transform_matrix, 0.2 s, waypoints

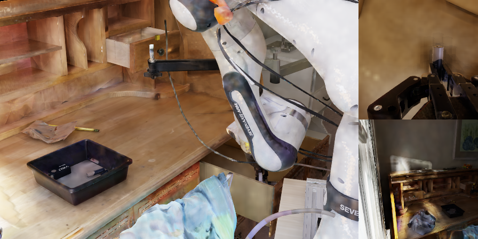R 186 -449 41, -13 -40 -91, -13 91 -39, 14. Camera 108 661 715, 26 -88 -40, -96 -28 0
matrix: -0.984 -0.128 -0.126 0.186 -0.067 0.912 -0.405 -0.449 0.167 -0.390 -0.906 0.041; gripper: 0.014

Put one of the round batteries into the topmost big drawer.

matrix: -0.986 -0.125 -0.114 0.193 -0.071 0.917 -0.393 -0.452 0.153 -0.379 -0.913 0.038; gripper: 0.000
